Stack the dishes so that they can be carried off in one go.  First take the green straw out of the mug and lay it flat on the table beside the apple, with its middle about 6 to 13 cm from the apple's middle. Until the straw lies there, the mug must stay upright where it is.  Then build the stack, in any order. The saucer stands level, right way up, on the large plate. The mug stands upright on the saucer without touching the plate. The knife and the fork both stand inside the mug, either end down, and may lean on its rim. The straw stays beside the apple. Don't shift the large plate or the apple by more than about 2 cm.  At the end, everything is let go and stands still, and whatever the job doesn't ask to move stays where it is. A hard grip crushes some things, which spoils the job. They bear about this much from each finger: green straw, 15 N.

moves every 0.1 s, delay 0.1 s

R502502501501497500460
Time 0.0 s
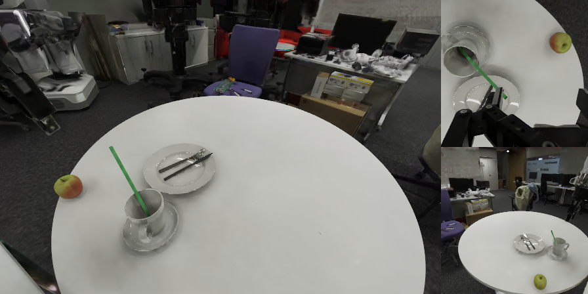C540 R420547319491597522410483540087e362465205

R505505501502494499460
R511511503504485499460
R518517504506478498460
R524524506508470497466
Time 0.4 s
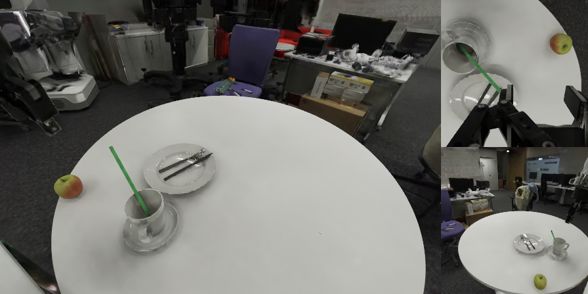C540 R422548319490597523407482533059e363465205

R528529507509465496476
R530531508509462495486
R531532508510461495500
R532531508510461495500
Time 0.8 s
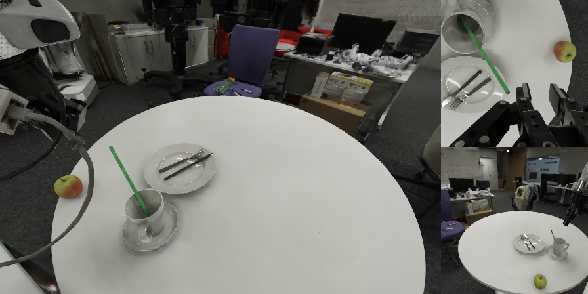C540 R429556321484594529401484499029e373462208

R534530509509460494500
R536528509509460494500
R538528510509460493500
R536526509508464494500
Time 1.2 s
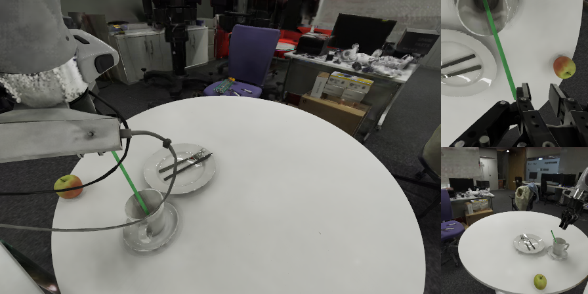C540 R436565322476592531409490460029e386458213

R534523509507468494500
R527516509506476496500
R521510509505482497500
R514505507503489498500
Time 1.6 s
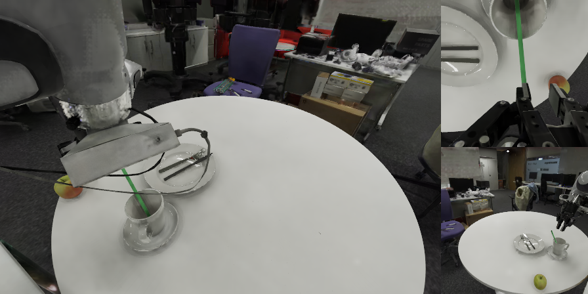C540 R443572323470591529425497434029e397456221

R509501506502494499500
R506498505502497499500
R504497504
R504497504
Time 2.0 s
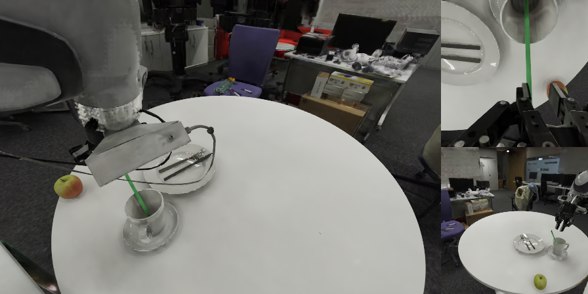C540 R445574324470591528429499429029e399456225

R504497504
R503497504
R502498503
R501499502
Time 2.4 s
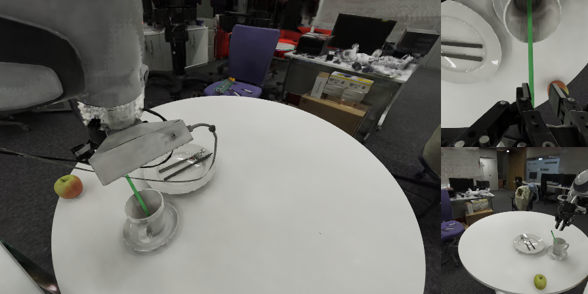C540 R446573324470591529430500429029e400456225

hold
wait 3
R499504501
R498508502
R494518505
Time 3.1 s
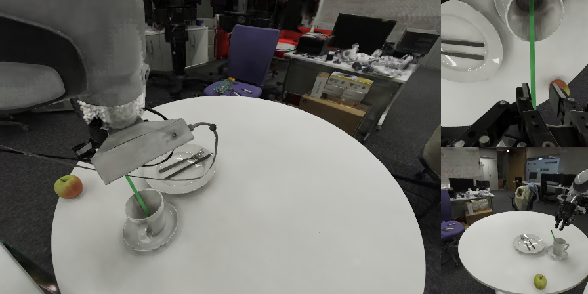C540 R446573325470591530430500429029e400456225

R491527507
R488534508
R487537508
R489531505
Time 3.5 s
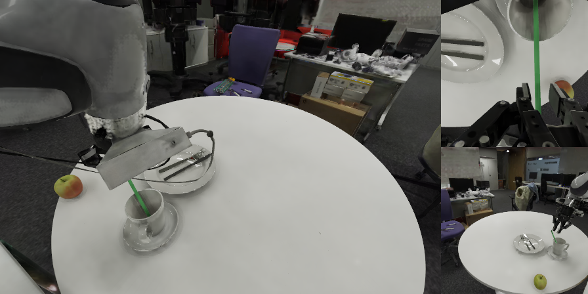C540 R444579328469590531430501429029e403455230

R492525503
R496515500
R497509499
R498504498500500500478
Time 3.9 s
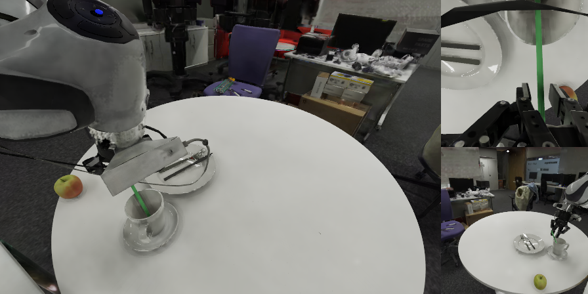C540 R442585330470591530430500429029e405454236

R498502498500500500478
R498502498500500501481
R497502499500500501491
R497502499
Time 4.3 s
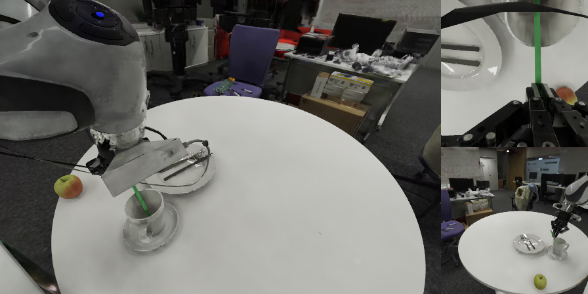C540 R443586329470591529430500429007e405454237

R498501499
R498501498
R498501498
R498501499
R498501499
hold
R499495500
R498490501499501499500
R497475503497502498500
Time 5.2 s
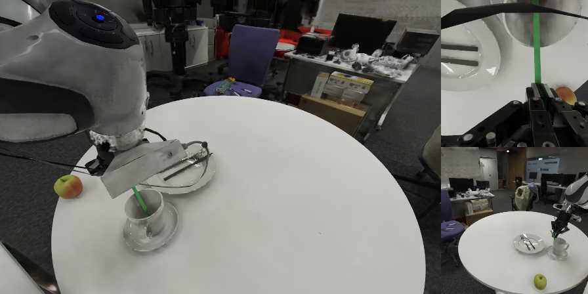C540 R442586329470591529430499429007e404454237

R495461504496503498500
R493445505494505498500
R494434505494506497500
R491437507490508495500
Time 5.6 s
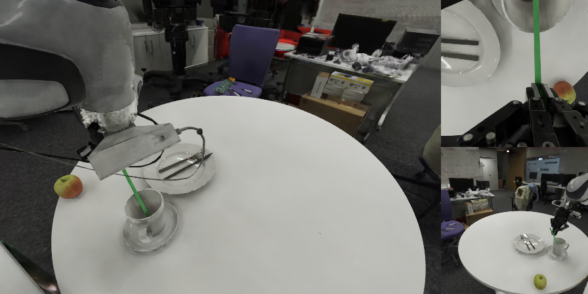C540 R440578331472592526429498430007e401454233

R488444507487511493500
R477476511480515490500
R469505515473519487500
R464536517468521485500
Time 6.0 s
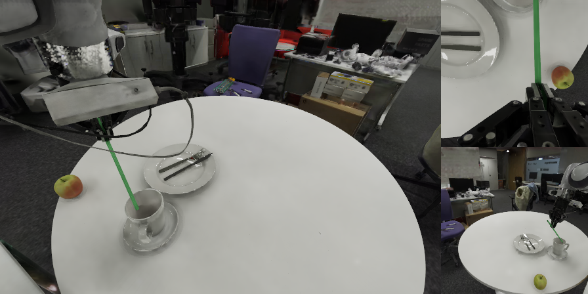C540 R433565336478596519422495438007e395454230

R464558519465522483500
R468572520465522483500
R472577525466522482500
R475577528468521482500
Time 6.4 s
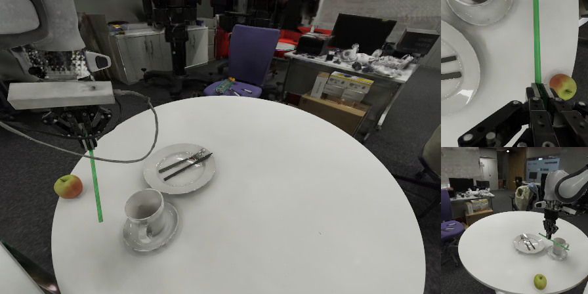C540 R419578340490599492410488458007e390451250

R476577530469520482500
R476575529470519483500
R474573529471518485500
R479569525477515488500
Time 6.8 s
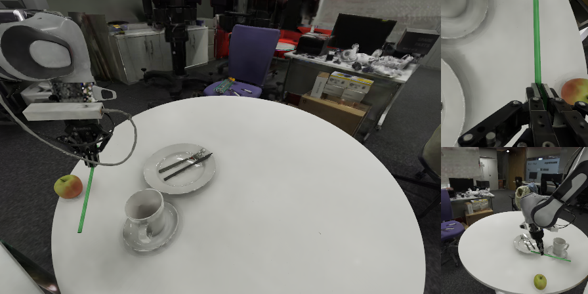C540 R409600346501594466403493478007e385457282

R485566521482512491500
R493557514488508494500
R498547508492506496500
R499531506495504498500
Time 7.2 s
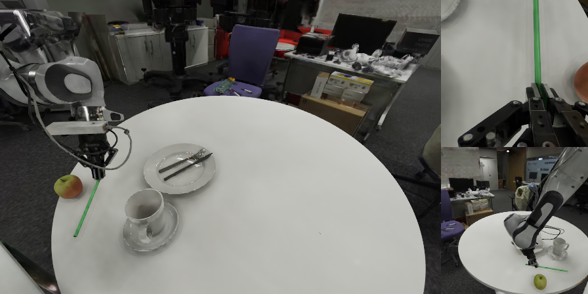C540 R405619350505587452401498487007e381471305

R498520505498504499500
R497510506499503499500
R496504506500503499500
R496502505500503499500
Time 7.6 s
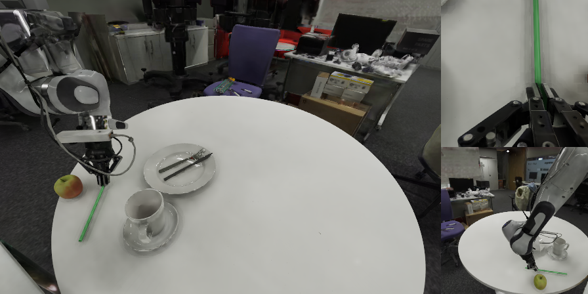C540 R405625350506586449401499488007e380477310

R496502504500503499500
R496502503500503500500
R496503503500503500500
R496502502
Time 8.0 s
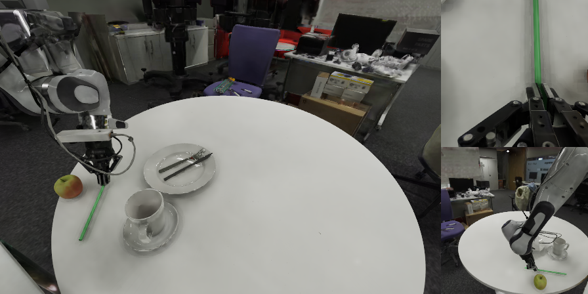C540 R405625351506586449401499488007e380477310

R498502501
hold
hold
hold
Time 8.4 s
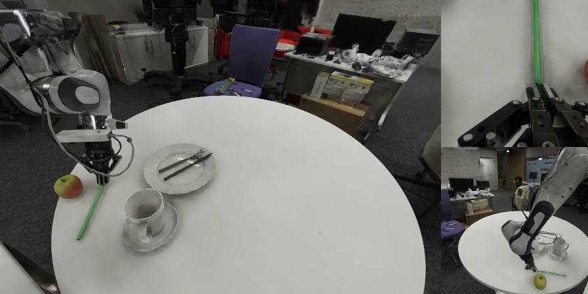C540 R404626352504586449400499491007e381477311

hold
hold
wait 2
R501499499499500499524
R501499499499500499524
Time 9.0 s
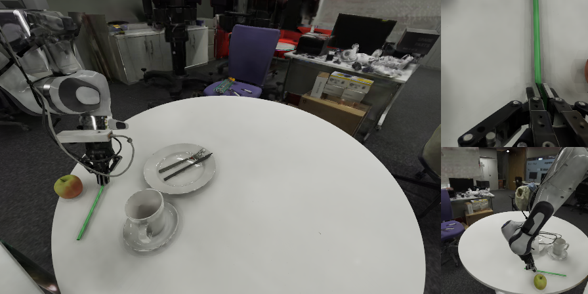C540 R404626352504586449400499491009e381478311

R501499499499500499522
R501499499499500500511
hold
hold
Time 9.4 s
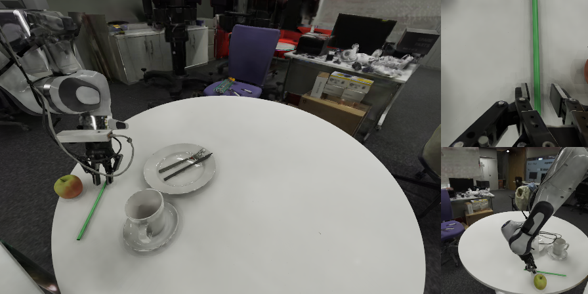C540 R404626352504586449400499491032e381478311

hold
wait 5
R501494501501500499500
R501489503502502499500
R505476506506506497500
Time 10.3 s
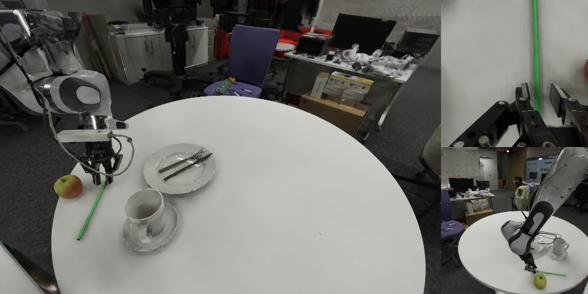C540 R404626352504586449400499491031e381477311

R508464508510510496500
R523460510516516493500
R534461509521521491500
R549470507526525490500
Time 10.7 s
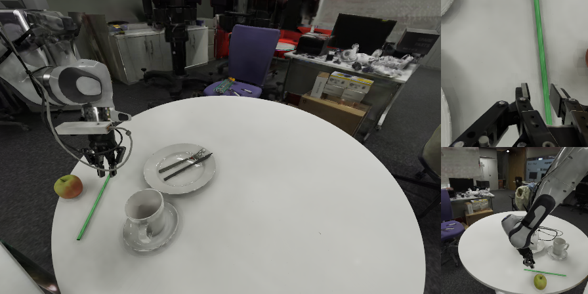C540 R409619356504589455400505502031e382474307

R557478504529528489500
R562484502531529489500
R562487502531530489500
R561487503531531489500
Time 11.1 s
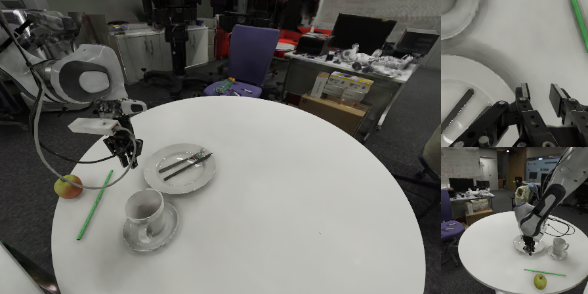C540 R429613361507598479406514531031e387467299

R559487506531531489500
R558488507531531490500
R558489508530530490500
R552498507526526491500
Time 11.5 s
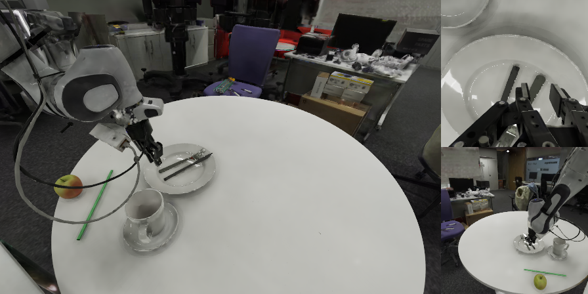C540 R449611364517598505421511561031e391466297

R547508506522522492500
R533520506516516494500
R523529506511511496500
R514526506507506497500
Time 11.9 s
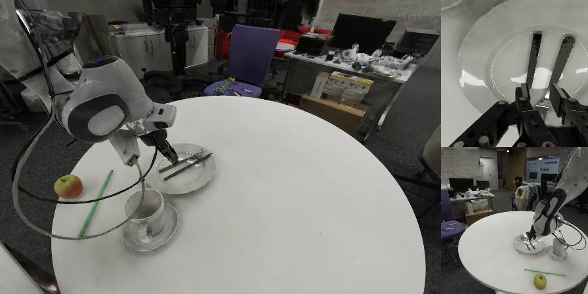C540 R463612365526594519436502577031e397469299

R509521507505504498500
R507511506504503498500
R505503505503502498500
R504498504503502498500
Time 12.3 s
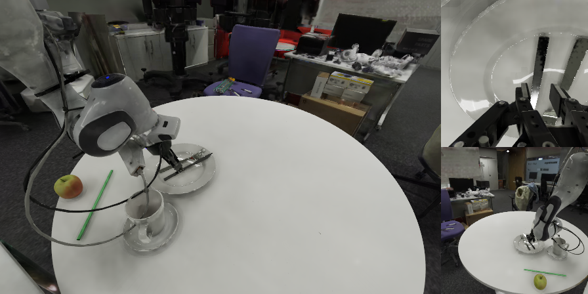C540 R465619366528594521438501579031e401474304

R503497503503502498500
R502497501503502499500
R502497501503501499500
R501498500
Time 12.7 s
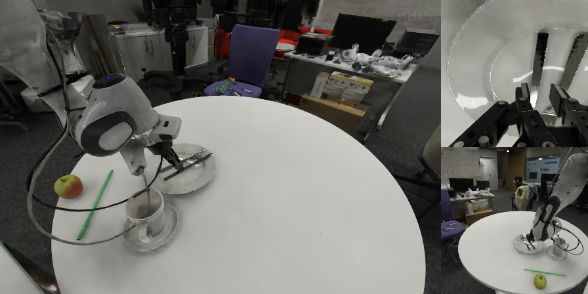C540 R465619367529593521439500579031e401474304

hold
R500500497
R500500496
R499500497
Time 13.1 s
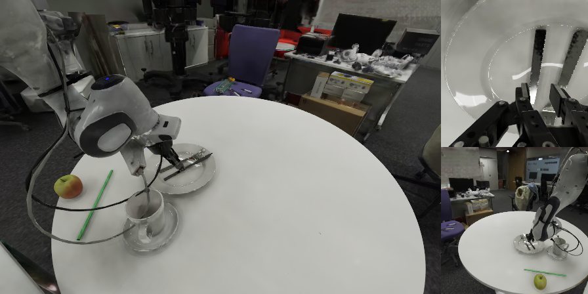C540 R466619368529593523440499580031e401475304

R499499498
hold
R499498500
R499498500
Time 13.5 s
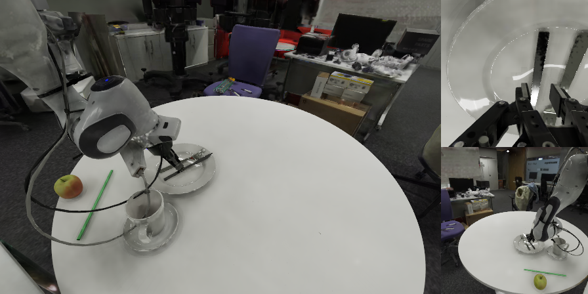C540 R466619367529593523439500579031e402475304

R499498500
R499498500
R500498500
R500498500
R500498500
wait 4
